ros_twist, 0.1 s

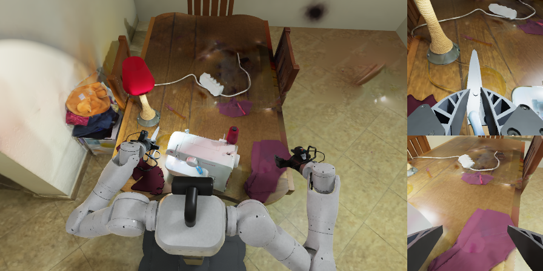R 357 -413 267, 73 31 -61, 38 -92 -2, 89. L 444 248 182, 70 -15 -70, -19 -98 2, 24. Camera -182 -26 1272, 53 0 -85, 5 -100 3

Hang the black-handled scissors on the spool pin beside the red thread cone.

right_twist: {linear: {x: 0.000, y: 0.000, z: 0.000}, angular: {x: 0.00, y: 0.00, z: 0.00}}
right_gripper: {position: 0.089}
left_twist: {linear: {x: 0.119, y: -0.086, z: 0.179}, angular: {x: 0.02, y: 0.17, z: -0.44}}
left_gripper: {position: 0.000}
